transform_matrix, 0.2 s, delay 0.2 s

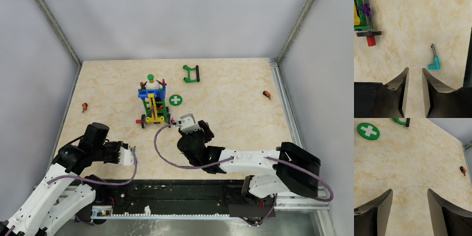R 253 -107 151, 97 -2 -23, 9 -88 47, 54. L 150 204 133, 32 -52 -79, -91 4 -40, 21. Camera -158 -46 946, 49 4 -87, 1 -100 -4
right matrix: 0.217 0.092 0.972 0.253 0.478 -0.878 -0.023 -0.107 0.851 0.469 -0.234 0.151; gripper: 0.054
left matrix: -0.242 -0.915 0.323 0.150 -0.853 0.042 -0.520 0.204 0.462 -0.402 -0.791 0.133; gripper: 0.021

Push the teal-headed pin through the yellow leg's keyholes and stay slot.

right matrix: 0.216 0.131 0.968 0.253 0.506 -0.863 0.004 -0.105 0.835 0.489 -0.253 0.138
left matrix: 0.078 -0.966 0.248 0.163 -0.910 -0.170 -0.377 0.199 0.406 -0.196 -0.892 0.106; gripper: 0.020
